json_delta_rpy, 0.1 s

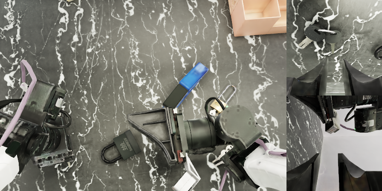R 254 14 136, -4 100 -3, 7 3 100, 28. L 215 173 43, 8 -5 -100, 15 -99 7, 20. Camera 160 10 750, 24 -3 -97, -10 -100 1

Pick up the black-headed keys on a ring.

{"right": {"position": {"x": 0.2, "y": -0.2, "z": -0.4}, "grip": 0.31}, "left": {"position": {"x": 0.4, "y": -0.3, "z": -0.3}}}
